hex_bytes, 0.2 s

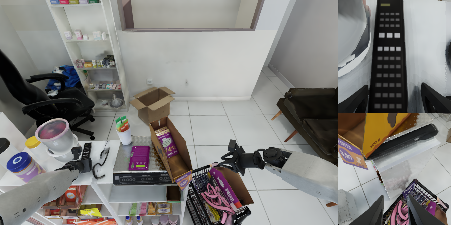R 242 663 408, -68 64 36, 47 -1 89, 29. L -475 846 508, -12 71 69, 98 -1 19, 63. Base. Camera 852, 0 67 74, 100 0 0

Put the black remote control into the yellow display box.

800800800800800800A9E7FC7E283480580D800519800800800
